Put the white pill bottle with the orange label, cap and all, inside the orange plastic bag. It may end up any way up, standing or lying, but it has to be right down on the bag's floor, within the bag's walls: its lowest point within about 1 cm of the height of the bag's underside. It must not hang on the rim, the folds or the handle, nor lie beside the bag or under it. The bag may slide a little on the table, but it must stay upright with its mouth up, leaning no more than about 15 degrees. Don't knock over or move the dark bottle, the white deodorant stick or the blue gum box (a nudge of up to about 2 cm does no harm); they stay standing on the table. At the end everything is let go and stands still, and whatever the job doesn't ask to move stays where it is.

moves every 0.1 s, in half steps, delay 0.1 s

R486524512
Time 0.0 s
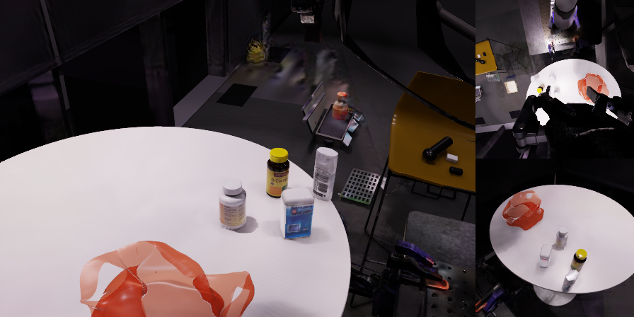C532 R530544395512599500448506415087e624480335

R474548526500498503500
R461568536
R457580543499496504500
R456582547499496504500
R456580547498494506500
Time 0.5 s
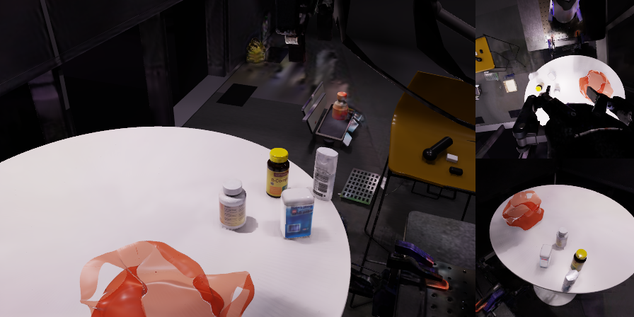C532 R525553399511599500448506415087e620479338

R456578547498494506500
R454578546498494506500
R454576543498496506500
R452576542498496506500
R451578544497496508500
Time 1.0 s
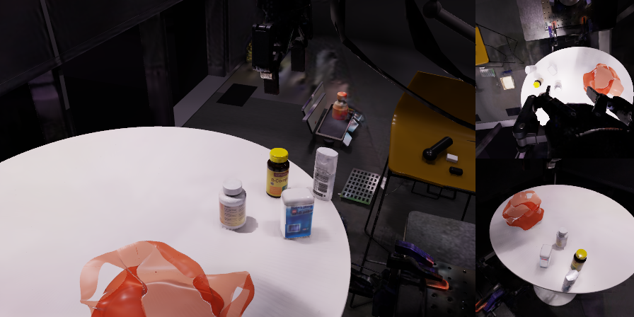C532 R517568408509600501450505414087e611478343

R452576542497496508500
R452578542497496508500
R454578543497496508500
R454576543497494508500
R454578543497494508500
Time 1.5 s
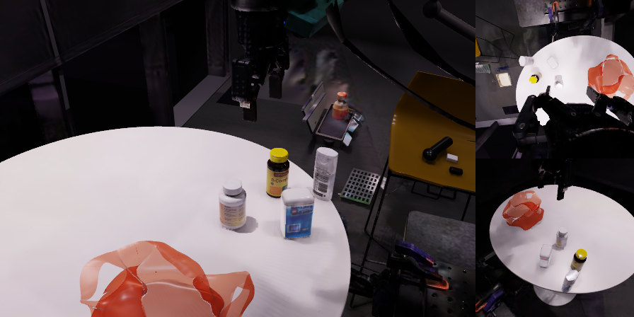C532 R510582414506600501452504413087e601479349

R453580545497496508500
R453578545498496506500
R454582543498496506500
R455582542498496506500
R457578538498496506500
